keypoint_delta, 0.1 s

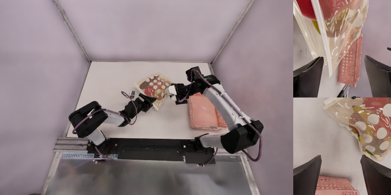R 172 650 380, -61 78 12, -21 -31 93, 65. L 32 737 398, 57 25 78, 29 -95 10, 70. Camera 838, 0 87 50, 100 1 0

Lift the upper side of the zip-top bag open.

R499501501501500495500498504 L510502507496503502500494502
